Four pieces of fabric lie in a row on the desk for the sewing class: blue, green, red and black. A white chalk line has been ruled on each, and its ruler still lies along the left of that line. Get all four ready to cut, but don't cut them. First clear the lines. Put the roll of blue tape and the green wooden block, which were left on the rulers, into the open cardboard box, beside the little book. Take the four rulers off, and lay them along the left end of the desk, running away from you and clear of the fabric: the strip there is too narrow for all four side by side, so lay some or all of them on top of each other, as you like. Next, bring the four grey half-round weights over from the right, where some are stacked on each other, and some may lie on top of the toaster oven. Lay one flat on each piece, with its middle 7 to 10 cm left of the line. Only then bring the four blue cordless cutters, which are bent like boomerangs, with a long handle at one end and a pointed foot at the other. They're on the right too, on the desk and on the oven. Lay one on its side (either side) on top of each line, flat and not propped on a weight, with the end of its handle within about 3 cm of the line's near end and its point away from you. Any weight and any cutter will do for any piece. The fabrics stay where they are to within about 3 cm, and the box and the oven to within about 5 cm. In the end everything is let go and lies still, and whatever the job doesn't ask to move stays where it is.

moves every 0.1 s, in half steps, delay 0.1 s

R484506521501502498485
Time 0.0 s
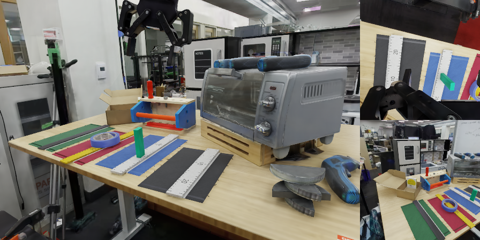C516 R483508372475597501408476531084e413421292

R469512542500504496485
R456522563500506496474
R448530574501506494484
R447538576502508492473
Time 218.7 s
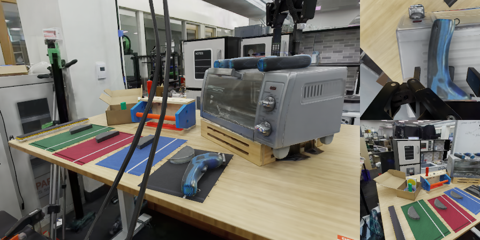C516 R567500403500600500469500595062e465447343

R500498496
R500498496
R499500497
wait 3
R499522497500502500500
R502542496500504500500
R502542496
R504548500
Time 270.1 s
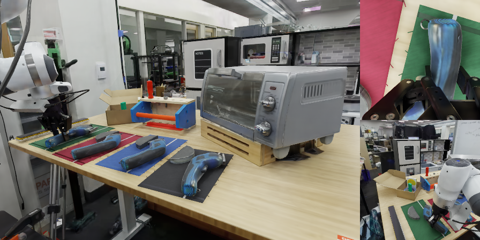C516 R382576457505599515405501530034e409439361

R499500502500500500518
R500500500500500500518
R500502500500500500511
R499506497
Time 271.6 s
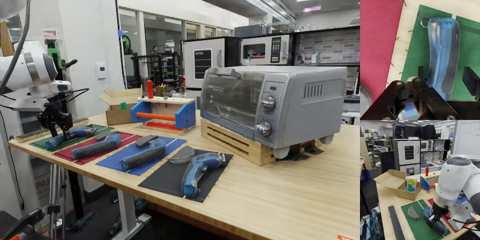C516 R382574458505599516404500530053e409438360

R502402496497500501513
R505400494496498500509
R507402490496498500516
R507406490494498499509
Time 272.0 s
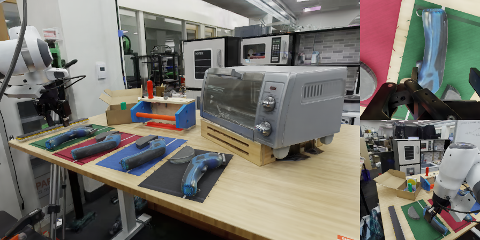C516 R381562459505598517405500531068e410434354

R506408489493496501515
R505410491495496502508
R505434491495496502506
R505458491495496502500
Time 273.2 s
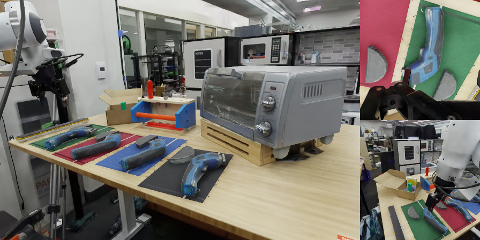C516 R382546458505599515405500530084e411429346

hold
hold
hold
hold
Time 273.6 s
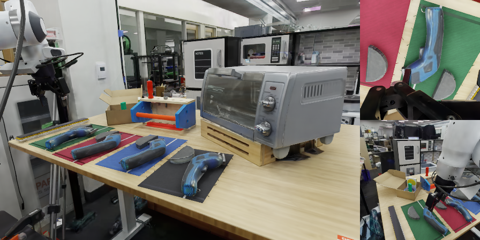C516 R382546457505599515404500529084e411429346

hold
hold
hold
hold
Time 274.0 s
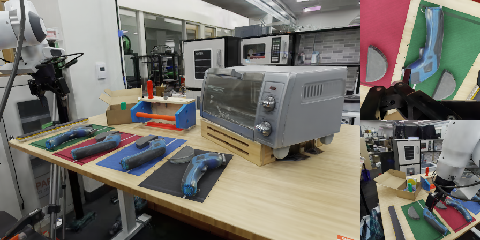C516 R382546457505599515404500529084e411429346

hold
hold
hold
hold
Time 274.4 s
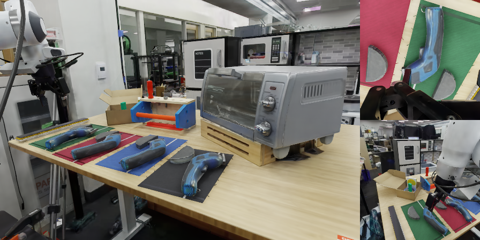C516 R382546457505599515404500529084e411429346

hold
hold
hold
hold
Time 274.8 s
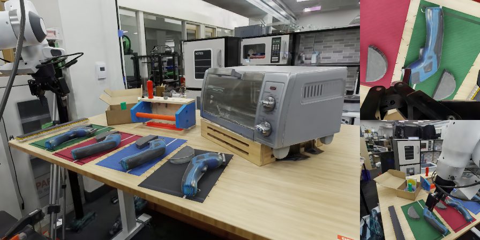C516 R382546457505599515404500529084e411429346

done
